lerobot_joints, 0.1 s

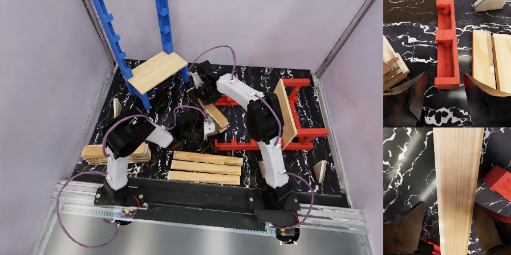R joints 33 128 110 -50 -4 -5, 412 -35 71, 29 26 -92, 63 -78 -2, 74. L joints -46 113 45 45 41 16, 234 -88 40, 1 -95 -30, -100 0 0, 55. Camera -193 -1 899, 51 3 -86, 3 -100 -1
{"right_j1.pos": 33.2, "right_j2.pos": 128.0, "right_j3.pos": 110.1, "right_j4.pos": -49.7, "right_j5.pos": -4.3, "right_j6.pos": -5.3, "right_grip.pos": 85, "left_j1.pos": -46.2, "left_j2.pos": 113.1, "left_j3.pos": 44.7, "left_j4.pos": 44.8, "left_j5.pos": 41.1, "left_j6.pos": 15.8, "left_grip.pos": 64}

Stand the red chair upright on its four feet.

{"right_j1.pos": 32.2, "right_j2.pos": 126.6, "right_j3.pos": 119.8, "right_j4.pos": -60.7, "right_j5.pos": -3.2, "right_j6.pos": -4.2, "right_grip.pos": 86, "left_j1.pos": -40.9, "left_j2.pos": 97.6, "left_j3.pos": 38.5, "left_j4.pos": 34.0, "left_j5.pos": 44.2, "left_j6.pos": 17.5, "left_grip.pos": 65}
